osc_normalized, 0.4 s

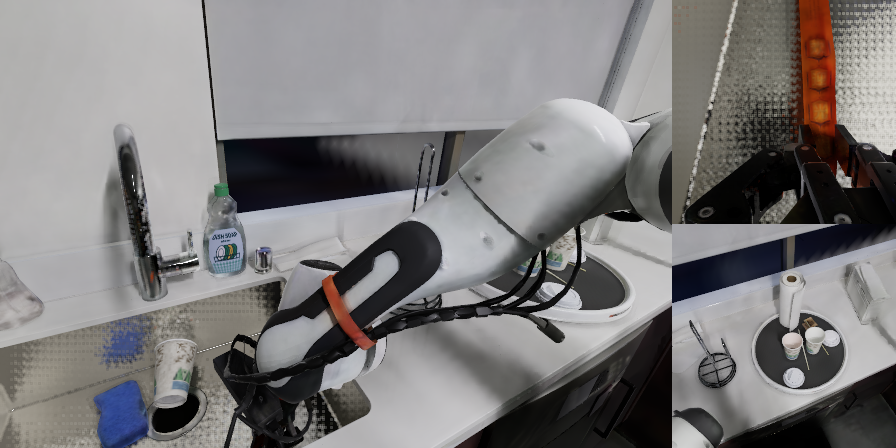R 483 521 -123, -12 32 -94, 94 34 0, 18. Camera 125 554 450, 85 -35 -40, -37 -93 5

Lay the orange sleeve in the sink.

[-0.004, -0.011, 0.006, 0.000, 0.000, 0.000, 0.08]
